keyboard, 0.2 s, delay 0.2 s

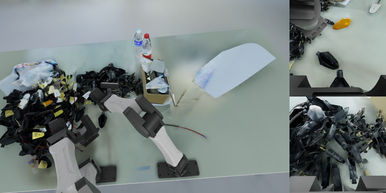R -189 830 482, 10 66 74, 99 -3 -11, 21. L -287 776 269, 41 71 57, 59 27 -76, 46. Camera 844, -1 85 53, 100 2 0

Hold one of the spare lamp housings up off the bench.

L> x14
